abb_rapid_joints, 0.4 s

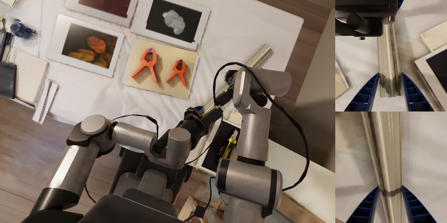R joints -88 -12 12 -7 156 -75 -52, 557 -163 25, 11 -5 -99, 47 88 0, 44. L joints -52 19 -60 -104 -163 -80 -141, 403 -93 28, 54 -31 -78, -49 -87 1, 44. Camera 360 63 762, -1 -1 -100, 35 -94 0
T_ROB_R: MoveAbsJ [-88.0,-12.2,11.7,-6.6,155.7,-75.1,-51.8], vmax, fine, tool0;
T_ROB_R: g_MoveTo 43.8;
T_ROB_L: MoveAbsJ [-52.2,19.1,-59.6,-104.4,-162.6,-80.5,-141.4], vmax, fine, tool0;
T_ROB_L: g_MoveTo 44.1;

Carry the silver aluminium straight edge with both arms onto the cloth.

T_ROB_R: MoveAbsJ [-87.9,-12.8,15.1,-5.8,152.0,-74.9,-51.9], vmax, fine, tool0;
T_ROB_R: g_MoveTo 32.5;
T_ROB_L: MoveAbsJ [-51.9,19.6,-59.9,-104.5,-162.6,-80.9,-141.5], vmax, fine, tool0;
T_ROB_L: g_MoveTo 2.6;
